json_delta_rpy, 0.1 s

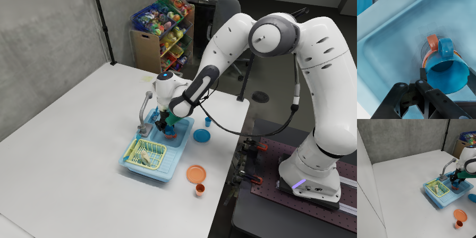R 617 -54 94, 0 0 -100, 45 89 0, 57. Camera 295 543 907, 27 -62 -74, -92 -40 0

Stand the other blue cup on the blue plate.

{"arm": {"position": {"x": -0.1, "y": 0.0, "z": 2.0}, "grip": 0.19}}
